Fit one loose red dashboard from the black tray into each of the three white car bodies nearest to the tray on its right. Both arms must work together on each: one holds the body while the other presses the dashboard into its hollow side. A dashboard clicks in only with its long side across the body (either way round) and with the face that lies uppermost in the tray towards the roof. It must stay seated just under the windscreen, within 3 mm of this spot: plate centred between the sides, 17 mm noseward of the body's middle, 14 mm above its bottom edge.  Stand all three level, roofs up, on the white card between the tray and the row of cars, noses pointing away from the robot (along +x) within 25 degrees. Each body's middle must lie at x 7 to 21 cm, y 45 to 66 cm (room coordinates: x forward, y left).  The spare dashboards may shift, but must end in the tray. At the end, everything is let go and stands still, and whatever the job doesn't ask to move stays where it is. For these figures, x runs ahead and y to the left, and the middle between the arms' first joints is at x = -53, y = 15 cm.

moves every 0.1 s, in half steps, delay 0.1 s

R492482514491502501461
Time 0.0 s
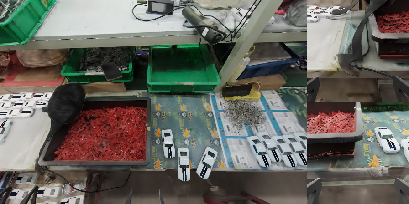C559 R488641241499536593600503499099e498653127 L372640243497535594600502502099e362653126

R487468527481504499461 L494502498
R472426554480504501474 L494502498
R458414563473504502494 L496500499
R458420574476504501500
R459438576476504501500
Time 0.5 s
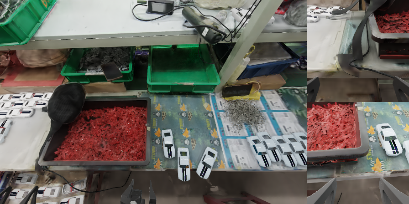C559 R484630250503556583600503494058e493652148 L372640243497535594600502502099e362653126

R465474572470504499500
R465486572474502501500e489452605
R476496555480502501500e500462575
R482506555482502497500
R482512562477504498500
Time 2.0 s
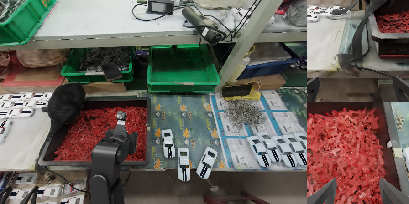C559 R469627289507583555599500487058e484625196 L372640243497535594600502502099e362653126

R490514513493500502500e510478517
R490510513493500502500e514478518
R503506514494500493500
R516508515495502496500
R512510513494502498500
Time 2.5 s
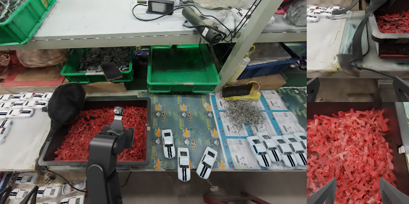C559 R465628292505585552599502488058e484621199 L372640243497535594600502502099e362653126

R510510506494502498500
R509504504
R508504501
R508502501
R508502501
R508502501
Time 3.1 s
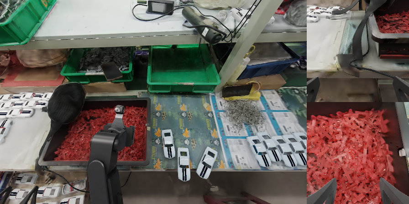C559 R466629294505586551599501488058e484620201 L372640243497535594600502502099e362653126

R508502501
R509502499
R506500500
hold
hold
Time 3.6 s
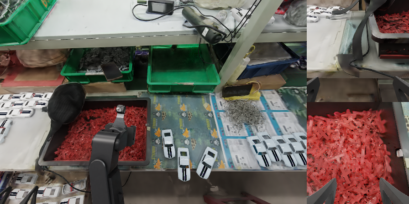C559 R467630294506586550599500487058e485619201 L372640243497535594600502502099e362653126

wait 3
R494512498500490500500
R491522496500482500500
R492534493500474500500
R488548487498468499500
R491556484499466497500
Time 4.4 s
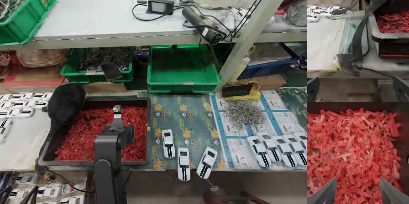C559 R463633294497586551600501503058e487620200 L372640243497535594600502502099e362653126

R486550486498466499500e540512486
R492546488498472499478e536504491
R499542491500478494478
R497542490498484499487
R496542488496492500500
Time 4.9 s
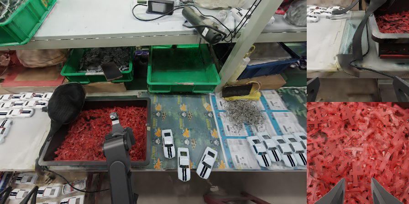C559 R460641293484585550596500530035e494622197 L372640243497535594600502502099e362653126

R504536491
R503530493
R503524493
R503524493
R502524494
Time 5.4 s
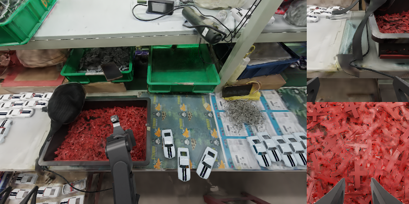C559 R460645292483585549595501531035e495623196 L372640243497535594600502502099e362653126

R503524493
R503524493
R502526494
R502522494
R503520493
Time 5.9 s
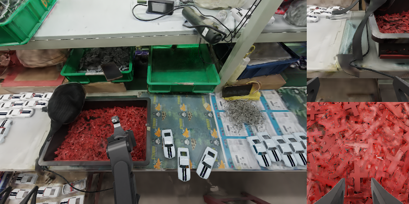C559 R460648292483585549595501531035e495623196 L372640243497535594600502502099e362653126

R501514492
R500512494
R500512494e510500497
R502512494e510500497
R504508495
R503502499
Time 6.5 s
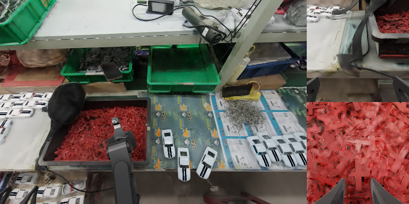C559 R459650292483586548595501532035e496623196 L372640243497535594600502502099e362653126

hold
hold
hold
R500500500500500500465
R500500500500500500465
R500500500500500500479
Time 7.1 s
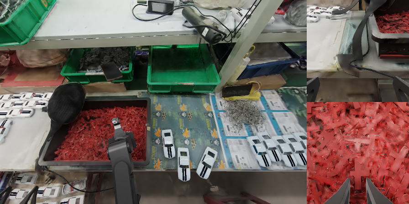C559 R460650291483586548595501532014e496624196 L372640243497535594600502502099e362653126

R500500500500500500494
R500500500500500500494
R500500500500500500494
R500486500 L512482503500508494460
R500472500 L525464508501516487460
R500452500503498503494 L534432511505522483460
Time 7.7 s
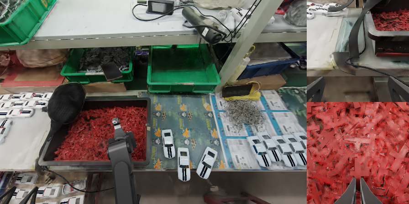C559 R460650291483587547595501532006e496624196 L375641242503538593600498498075e362653127

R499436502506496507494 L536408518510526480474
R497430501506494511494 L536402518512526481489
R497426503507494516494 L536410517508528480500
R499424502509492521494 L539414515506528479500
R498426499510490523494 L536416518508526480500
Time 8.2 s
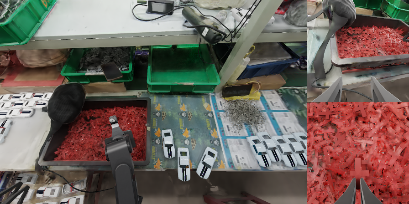C559 R458639289474585546593508537003e498623196 L387623245534531589593477472038e359651139

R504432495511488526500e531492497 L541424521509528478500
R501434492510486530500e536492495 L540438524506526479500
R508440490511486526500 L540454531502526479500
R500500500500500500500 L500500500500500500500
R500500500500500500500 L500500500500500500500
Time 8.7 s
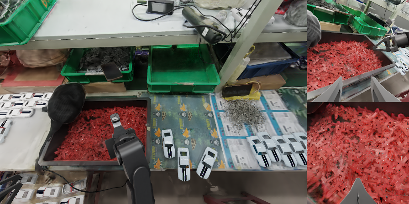C559 R459627287453574547585524547000e504622195 L397606250557517580579464451038e358649152

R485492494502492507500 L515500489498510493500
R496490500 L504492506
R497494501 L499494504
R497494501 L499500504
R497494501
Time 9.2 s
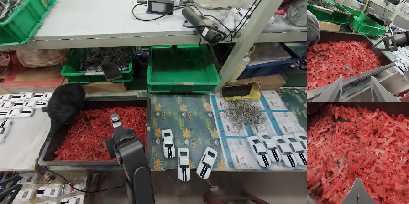C559 R458627286451574546584525549000e504622195 L398606248560517578577462449038e358649152

R503498508499508497536
R508502514498518495536
R509506521495526491528
R502508522495530490508e487488516
R495510524495528490500e482484519
R501512524496528483500
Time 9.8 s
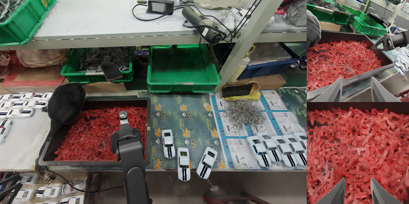C559 R464630290469579552594520526034e502622196 L398606249560517579578462449038e358649152

R504516527494532489500
R497524525492530488500
R497526525492528488500
R496522522493522491500
R496520516492518493500
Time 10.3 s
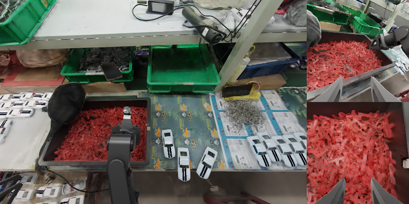C559 R469635297495584554600509496034e496618200 L398606249560517579578462449038e358649152

R496518511494514493500
R493514512495510496500
R492512510495510496500e489476517
R494508510496510494500e488476519
R494508510496508494500
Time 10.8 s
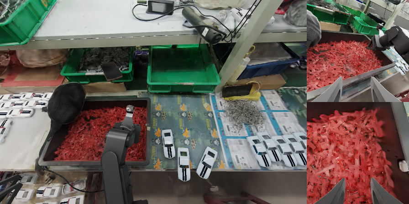C559 R471639299506586551598504482034e492615203 L398606249560517579578462449038e358649152

R498510510497510497500
R489506506
R485502500
R488496502
R488496502
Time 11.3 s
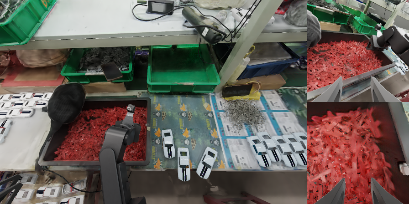C559 R472640301511586549597501477034e491612205 L398606249560517579578462449038e358649152

R488496502
R488496502
R490496503
R495496502
hold
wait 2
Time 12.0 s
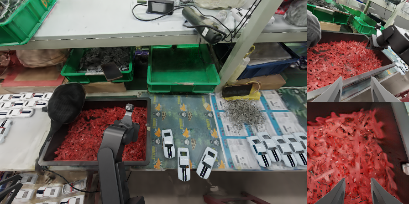C559 R471640301510586550597502477034e490612206 L398606249560517579578462449038e358649152

R499512497
R499522497
R498534495498498499500
R496540494
R497542490
R496540488
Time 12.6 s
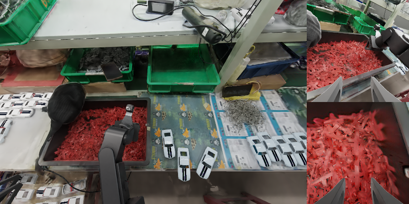C559 R471642302512585551597500477034e490612205 L398606249560517579578462449038e358649152

R497532492495498502500
R496526494
R496524494
R495522496
R494526493
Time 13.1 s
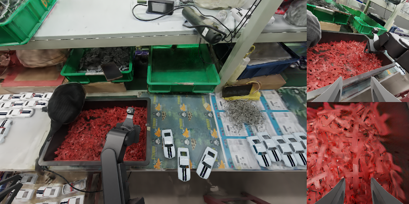C559 R471647301512586550598499478034e489613205 L398606249559517579578462449038e358649152

R494528493
R497524492
R497518492
R496514494
R496512494
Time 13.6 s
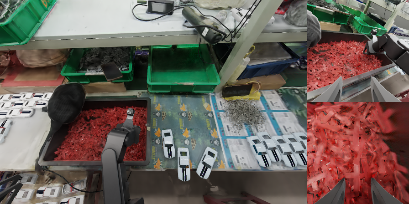C559 R471649301512586550598499479034e489614205 L398606249559517579578462449038e358649152

R496512494
R496510494
R498508495
R497508497
R497508497
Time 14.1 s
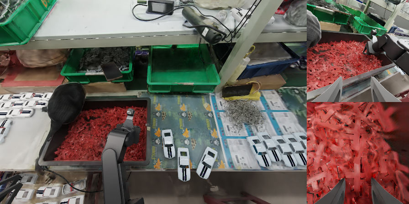C559 R471650301512586550598499479034e489614204 L398606249559517579578462449038e358649152

R498508495
R500508496
R499506497e506498500
R499506497
R503506497
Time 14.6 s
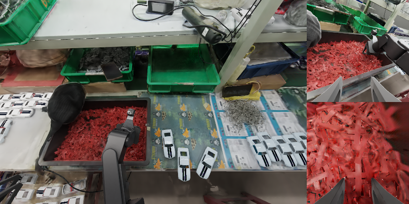C559 R470650301510586551598502478035e489614204 L398606249559517579578462449038e358649152

R503506497499500497464
R503506497499500497464
R503506497497500497478
R505506498499500497494
R505506498499500497494
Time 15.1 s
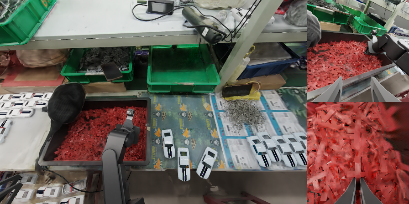C559 R470650301510586551598501478006e489614204 L398606249559517579578462449038e358649152

R505506498499500497494
R505492498 L507496503500504496500
R505478498 L516494508500508494500
R506456500502498501494 L525492514500514489500
R506436502507496503494 L529492518499516487500
R509422506513494505494 L531494521499516487500
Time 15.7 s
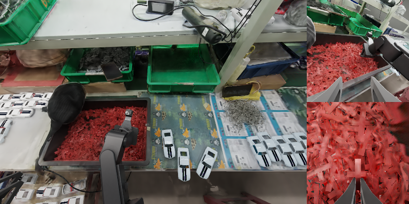C559 R468648299508588547598502480006e490614204 L400604251564514575573459445038e358648155

R512418507514492508494 L535492520500518485500
R509424504516488515494 L538494519500518485500
R507428498517486517494 L538494519499518487500
R511432494518484520494 L538494519499518487500
R511430494521482523494 L538492519500518485500
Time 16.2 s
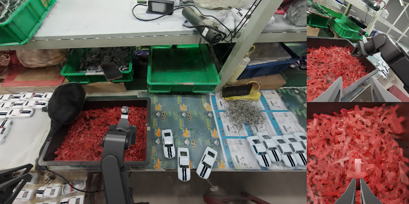C559 R464636297490585552599514495006e495616202 L407602255576505565560453435038e360646162

R512430492521482523494 L538494519498518484500
R511434489520482525494e546508482 L538496519498518484500
R511434489520482525494e546506482 L538494519500518485500
R517436490521482519494 L538494519499518487500
R511436489520480525494 L538494519497518486500
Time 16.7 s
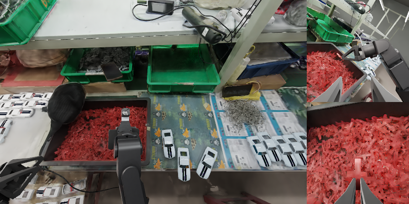C559 R461625292460573556591537518006e504620196 L415599260584495553543448426038e362643169

R508436490520480525494 L538494519498518484500
R513440488518482524494 L539494520500518485500
R513442488518484524494 L539496522499518487500
R513442488518484524494e532494491 L537494521497518486500
R511444489516482524494e532490495 L537494521497518486500
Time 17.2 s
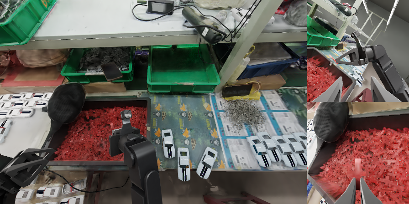C559 R457614287431551551572554543006e507623193 L422596265590484540525445420038e366639178

R517448490517482517494 L538496519497518486500
R506446490516480524494 L539496520497518486500
R507448492516480526494 L539496520497518486500
R507450492514482525494 L539496520497518486500
R505450493512482524494e515478510 L542496519496516488500
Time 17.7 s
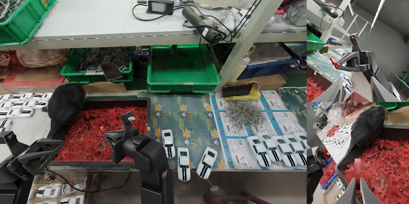C559 R455604280412527539547560565006e511623192 L430593269592472526507444417038e370633187

R503440493516480526494e518472516 L544494519495514490500e514468536
R504450495515482517494 L546490514497510490500e513470533
R507458498511486515494 L545494511499508497500
R504464500509490514494 L536496506499506497500
R502466501508492512494e518472516 L533494504497504497500
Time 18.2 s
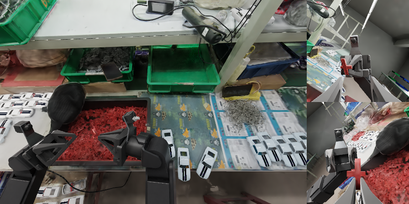C559 R455595276403504523521560577006e511620194 L438590273592467519496444417038e374626194

R496466500507492509494e520470514 L527494502
R498480499507494498494 L524494499
R512474503505496504494 L524494499e497486512
R510474502505496504494 L524494499e493484512
R507472505507498505494e521470513 L520498497
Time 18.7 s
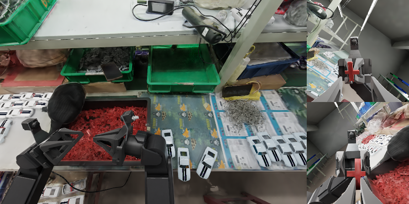C559 R453591275401495515509559580006e512617196 L445588274592465518494443418038e376624196

R504468501509496506494e523468513 L510496502
R507486503506498496494 L506500502
R512484507 L504498500
R509484506 Le493492506
R509484506 Le493492506
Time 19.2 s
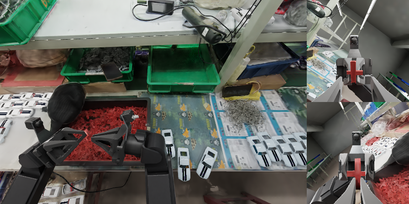C559 R452589274401490512504558582006e514615197 L447588274592465518494443418038e376622198

R509484506
R509484506 L492502503
R507486503 L495500502
R506492502 L497502501
R502496501
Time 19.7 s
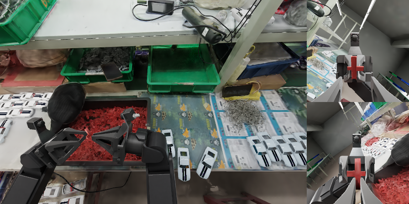C559 R453588275401491513505557582006e515614197 L447588274592465517494443418038e376622198

R500496500
hold
hold
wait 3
L506496502502502501500
L511492504501504503500
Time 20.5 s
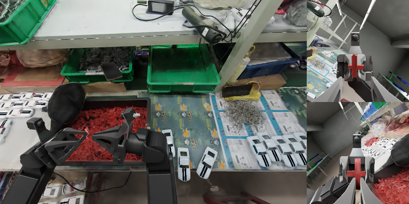C559 R453588275401491513505556582006e515613197 L447588274592465517493443418038e376622198

L517488511500504504500
L522486509503504503500
L524490505
L525498503e501482513
L527498498499504502500e499482513
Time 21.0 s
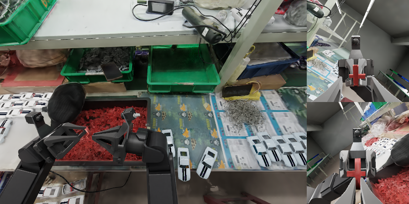C559 R453588275401491513506556582006e515613197 L449585276593466515494445417038e376617202

L520502497500504504500
L508496501
L504500500
L504500500
L504500500
L504500500
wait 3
L506500500
L511500500
L506500500
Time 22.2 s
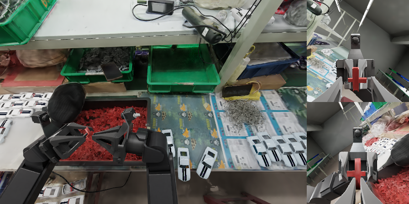C559 R453588275401491513506556582006e515613197 L452585276594468514493444417038e376615203

L507498498
L507498498
L505496498
L505498498
L506496496
L507496498
L505496498
L503498499
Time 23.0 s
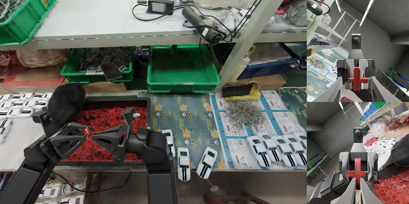C559 R453588275401491513506556582006e515613197 L452585276594468514493444417038e376615203

hold
hold
hold
L500500500500500500472
L500502500500500500472
L500502500499500502485
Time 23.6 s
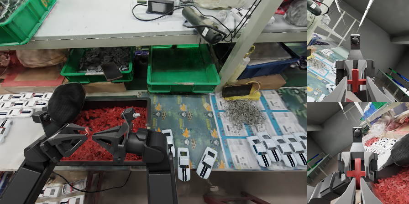C559 R454588275401491513506557582006e515613197 L453585276594468514493444417025e376615203

L500502500499500502487
L498500499500500500487
L497502501500500500487
R500500500500500500514
R500500500500500500514
R500500500500500500512
hold
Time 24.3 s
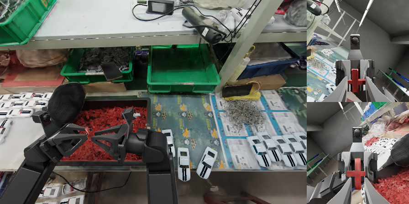C559 R454588275401491513506557582017e515613197 L453585276594468514493444417024e376615203

hold
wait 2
R515500500
R530500499499502497500
R553502497498508495540
R567508494499512491540e561490470
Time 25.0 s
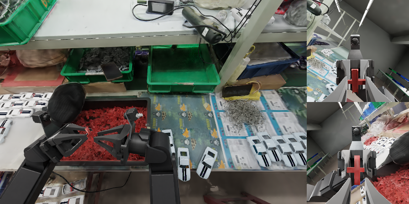C559 R457588275401493514508557582025e518613196 L453585276594468514493444417024e376615203

R568516486501518486530e573496456
R566536481495524479511 Le488492504
R557544475496524477500 Le485490505
R552536471500524478500 L503502497
R531514482501514487500 L492500503
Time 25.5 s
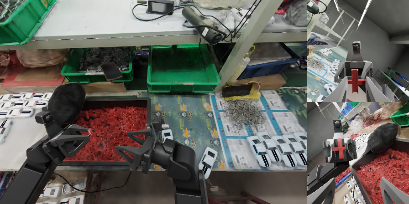C559 R474595273406509534533557576061e533613185 L455585275594468513492445417024e376614204

R536512480501514486500 L494500504
R549522485498524482500
R538514480501516487500
R546522482501516486500
R549524485500524483500 Le488492504
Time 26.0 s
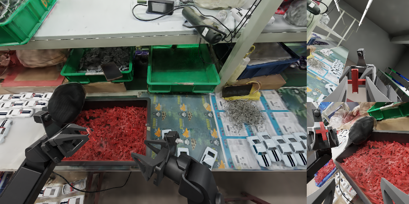C559 R485601270415522549552552568061e542614174 L454585276594468513493445417024e375614204

R533516481500516489500 Le488492504
R544520481500516485500 L501504498
R549522485498524482500
R534512483501514487500
R540520481500514485500
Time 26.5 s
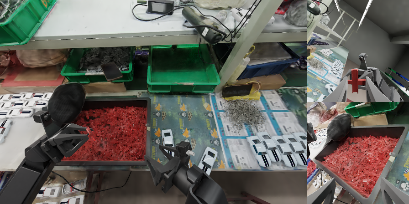C559 R496607268430534562571544555061e548614166 L454584276594468513493445417024e374613205

R551524486498524482500
R535516482500516489500e511508468
R540518481499516487500e509508467 Le488492504
R549522485498524482500 Le488492504
R527518485500514489500
